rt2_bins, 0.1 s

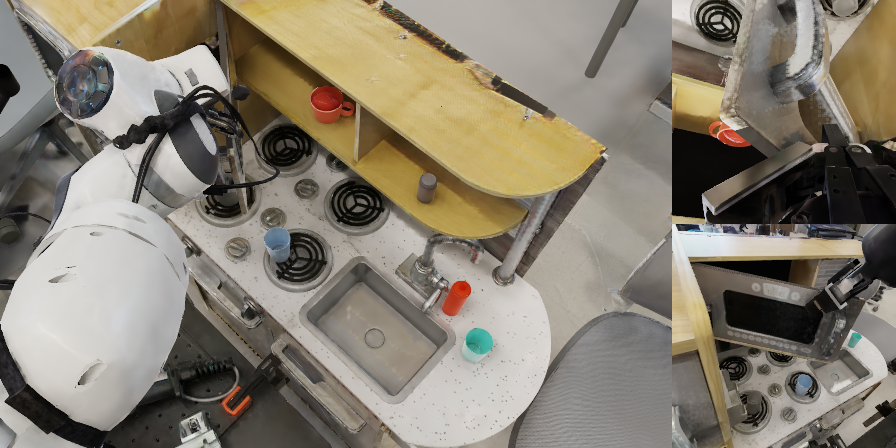R 516 152 382, 49 23 -84, -46 89 -2, 0. Camera 236 -397 1149, 33 35 -88, 72 -69 0

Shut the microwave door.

0 138 122 128 128 126 123 255
